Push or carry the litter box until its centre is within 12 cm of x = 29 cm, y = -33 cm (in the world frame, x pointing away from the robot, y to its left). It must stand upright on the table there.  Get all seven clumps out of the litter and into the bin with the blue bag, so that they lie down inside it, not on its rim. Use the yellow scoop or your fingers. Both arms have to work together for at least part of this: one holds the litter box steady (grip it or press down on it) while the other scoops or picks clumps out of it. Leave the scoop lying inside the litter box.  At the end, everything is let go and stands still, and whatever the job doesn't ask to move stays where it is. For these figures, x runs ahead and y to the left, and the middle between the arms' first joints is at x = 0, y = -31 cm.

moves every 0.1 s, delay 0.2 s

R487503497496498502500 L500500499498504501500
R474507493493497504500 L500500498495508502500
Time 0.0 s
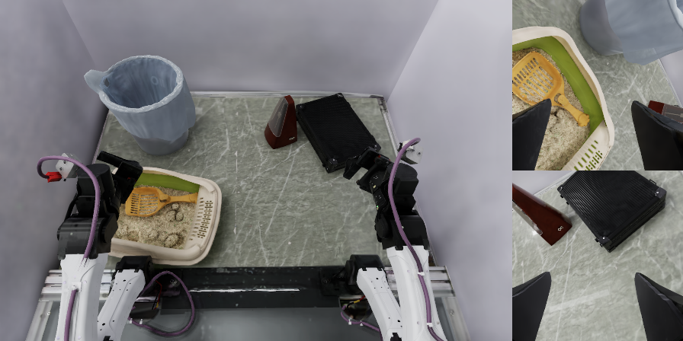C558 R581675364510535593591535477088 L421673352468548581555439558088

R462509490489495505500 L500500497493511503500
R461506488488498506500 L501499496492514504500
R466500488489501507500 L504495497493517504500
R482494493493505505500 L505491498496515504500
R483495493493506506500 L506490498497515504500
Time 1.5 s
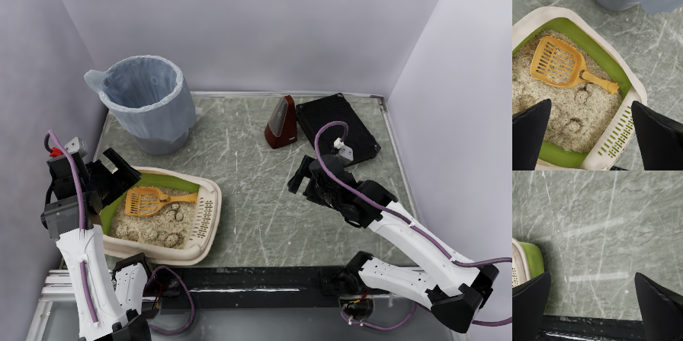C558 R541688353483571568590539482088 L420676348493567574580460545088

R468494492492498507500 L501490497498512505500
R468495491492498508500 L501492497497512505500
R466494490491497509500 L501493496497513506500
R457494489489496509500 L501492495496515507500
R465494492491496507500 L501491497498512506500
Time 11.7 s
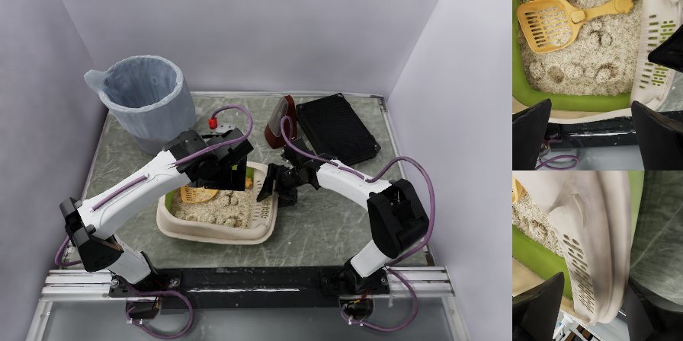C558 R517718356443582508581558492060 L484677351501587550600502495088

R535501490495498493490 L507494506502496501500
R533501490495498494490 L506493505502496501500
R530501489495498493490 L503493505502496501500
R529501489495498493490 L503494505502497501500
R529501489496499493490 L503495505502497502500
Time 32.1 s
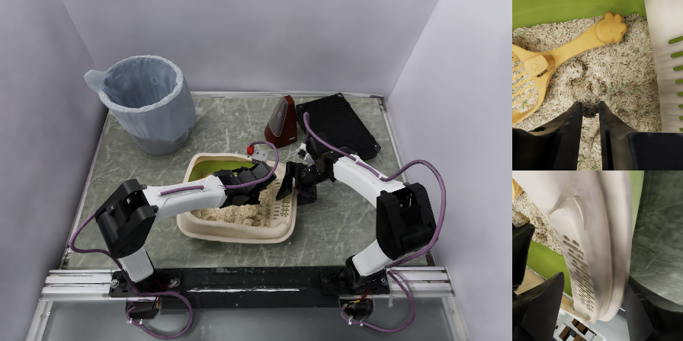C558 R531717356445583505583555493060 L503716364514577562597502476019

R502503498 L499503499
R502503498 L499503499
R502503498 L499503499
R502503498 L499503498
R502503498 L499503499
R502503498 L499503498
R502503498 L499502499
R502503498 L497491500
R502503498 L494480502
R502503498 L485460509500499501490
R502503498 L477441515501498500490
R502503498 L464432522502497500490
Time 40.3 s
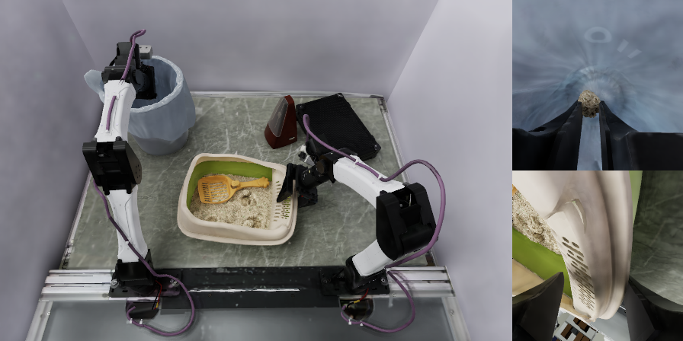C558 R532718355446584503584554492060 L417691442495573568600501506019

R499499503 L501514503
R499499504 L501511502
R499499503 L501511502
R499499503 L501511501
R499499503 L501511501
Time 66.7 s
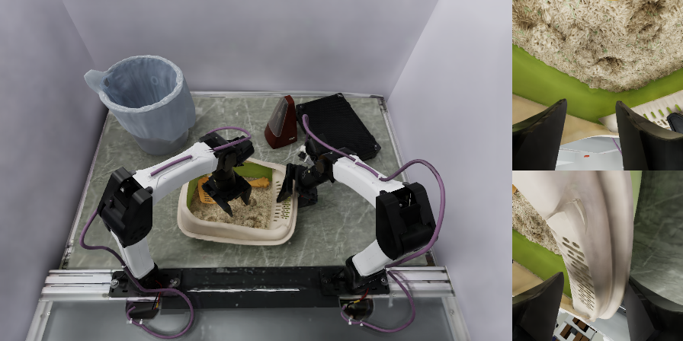C558 R532718355447585503584553492060 L493711346507600494574499567055

L500518490495497501500
L499518488495497502500
L498519488494497502500
L498519487494497503500
L497516489494497503500
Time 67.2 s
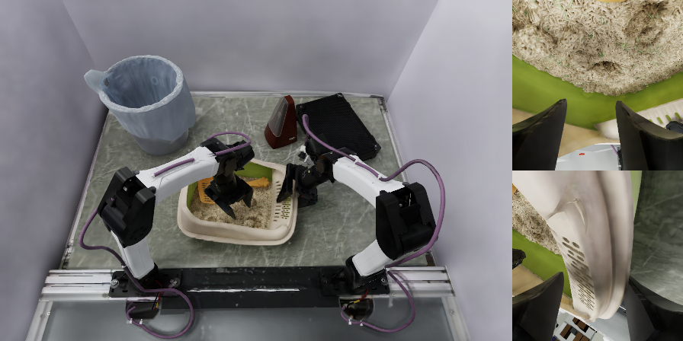C558 R532718355447585503584553492060 L495715346510599494573497569055

L496514489495498504500
L494512489495498504500
L493511489495498504500
L492511489495498504500
L492510489495498504500
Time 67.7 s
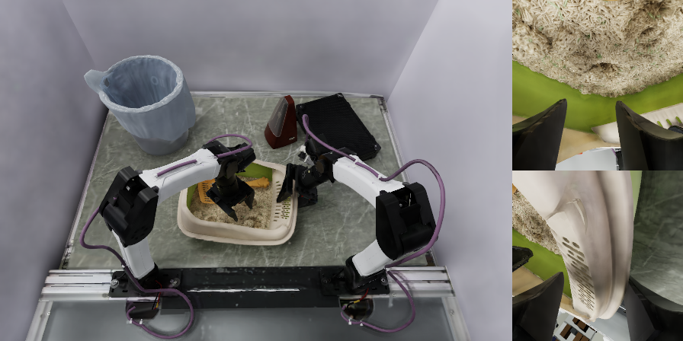C558 R532718355447585503584553492060 L496716346511599493572497569055

L493509491495499504500
L495505494497499503500
L497503496498500502500
L497501496
L497499497
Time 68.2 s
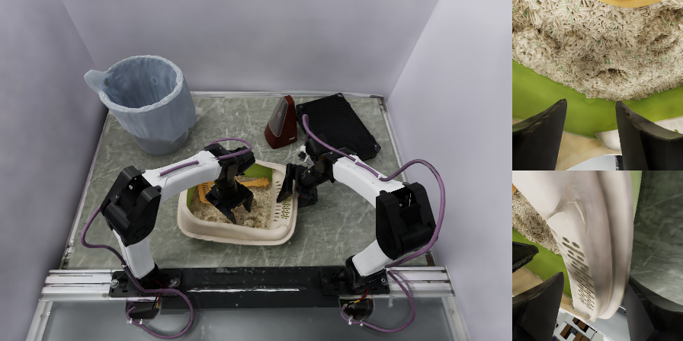C558 R532718355447585503584553492060 L495719344509599490571501570055

L498499498
L498499499
hold
hold
hold
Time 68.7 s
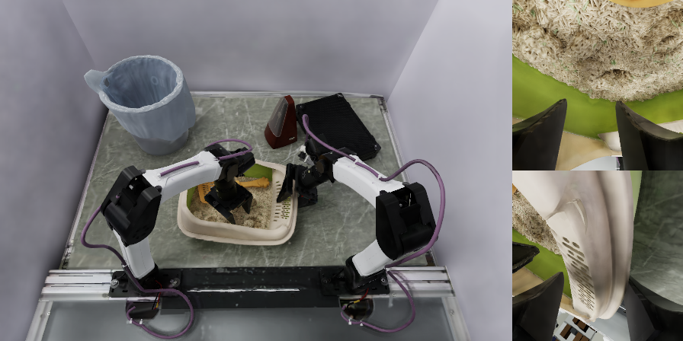C558 R532718355447585503584553492060 L494719343507599489571503570055

hold
L500505499501497501488
L500511499503494502488
L499520499504492503492
L502525503506492502500
L504523508507493500500
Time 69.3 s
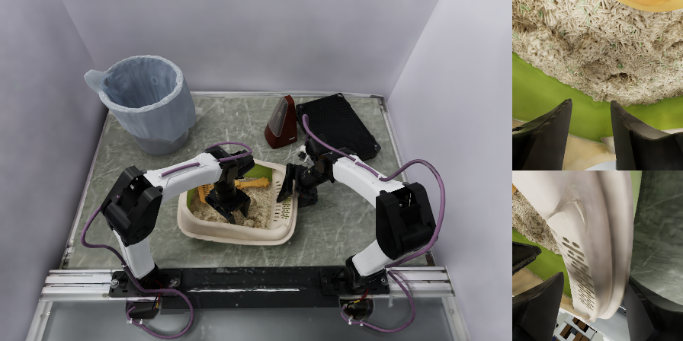C558 R532718355447585503584553492060 L493722340504599486569507572043

L506521512507495499500
L506517513506497498500
L505516513506498499500
L505517512505498499500
L505518512505498499500
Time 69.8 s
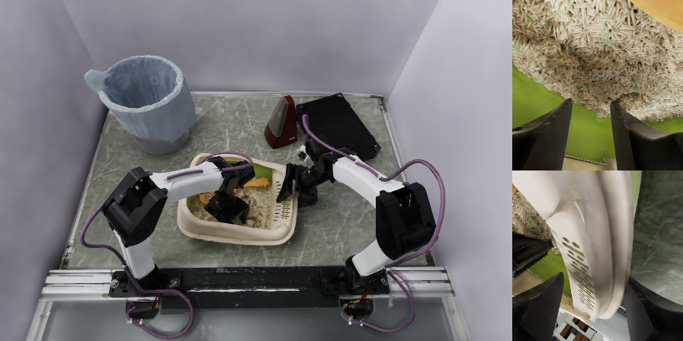C558 R532718355447585503584553492060 L493727338503599488566507575043

L505519512505498499500
L505520512505498499500
L505519512505498500492
L505519512504498500492
L504519511504498500494
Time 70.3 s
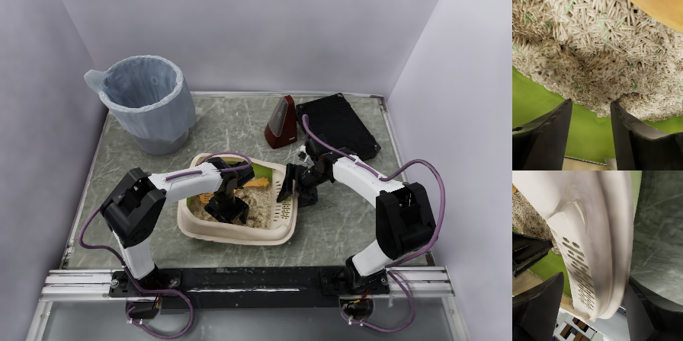C558 R532718355447585503584553492060 L493727338504599489566506575041

L502519509503498501500
L502519509503498501500
L502519509503498502500
L502519509503498501482
L502518509503498501482
L500517508502499502470
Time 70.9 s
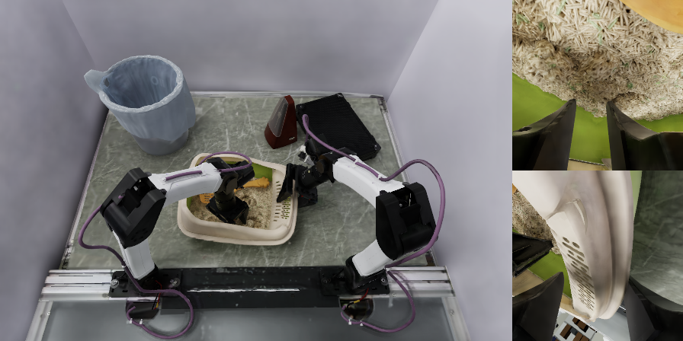C558 R532718355447585503584553492060 L494728339506599490566503575030

L497515504501499503482
L496505502500499504490
L495493502500499504500
L495475502500499504500
L497457503501499503500
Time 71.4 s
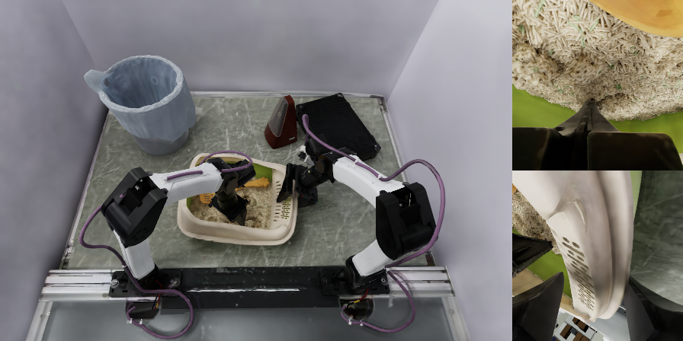C558 R532718355447585503584553492060 L495728341508599492566501576000

L500460506502499502500
L500470506503499501500
L497484503503500501500
L497491503503500501500
L500491506504500500500
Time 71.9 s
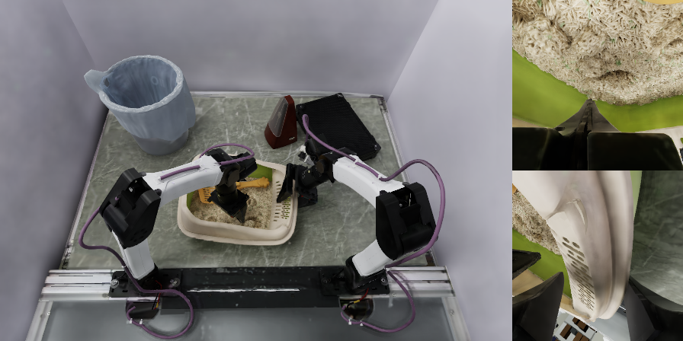C558 R532718355447585503584553492060 L494720340504599489565505576000

L501491507504499499500
L502491507504499499500
L503492506504500498500
L502494504503500499500
L501498502
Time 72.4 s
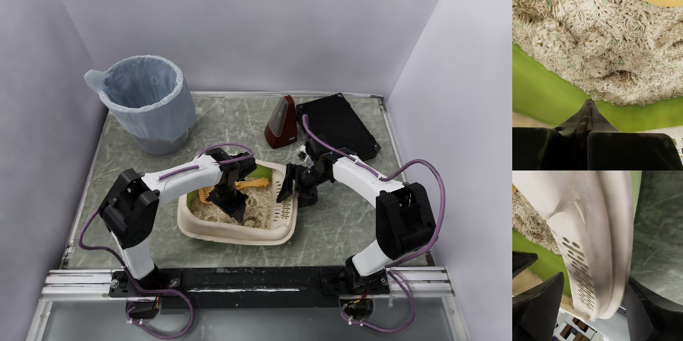C558 R532718355447585503584553492060 L494718341504600491565504576000

hold
hold
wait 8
L501508499499500499540
L501514498498500498540
L501521498497500497538
